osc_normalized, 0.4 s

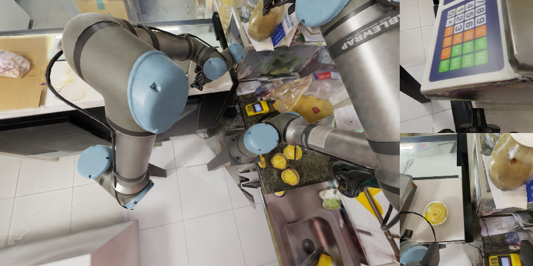R 377 -365 420, 48 -1 -88, 0 -100 0, 87. L 385 -92 44, 15 55 -82, 97 -26 0, 0. Camera -113 -3 746, 29 -12 -95, -15 -99 7

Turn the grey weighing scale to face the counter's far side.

[0.000, 0.000, 0.000, 0.000, 0.000, 0.000, -1.00, -0.025, 0.007, -0.006, 0.031, -0.004, 0.001, 1.00]
